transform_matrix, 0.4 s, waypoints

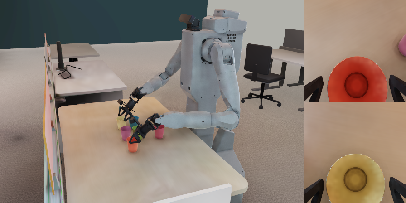R 577 -130 87, 63 13 -77, 20 -98 0, 89. L 594 214 87, 62 -39 -68, -53 -85 0, 89. Camera 997 1707 897, -32 -88 -34, -94 34 0
right matrix: 0.749 0.205 0.630 0.577 0.158 -0.979 0.130 -0.130 0.643 0.002 -0.766 0.087; gripper: 0.089
left matrix: 0.577 -0.533 0.619 0.594 -0.363 -0.846 -0.390 0.214 0.732 0.000 -0.681 0.087; gripper: 0.089

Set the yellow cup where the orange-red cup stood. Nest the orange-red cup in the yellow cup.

right matrix: 0.749 0.204 0.630 0.581 0.153 -0.979 0.136 -0.129 0.645 -0.005 -0.765 0.086; gripper: 0.083
left matrix: 0.581 -0.533 0.615 0.595 -0.362 -0.846 -0.392 0.213 0.729 0.005 -0.684 0.087; gripper: 0.083
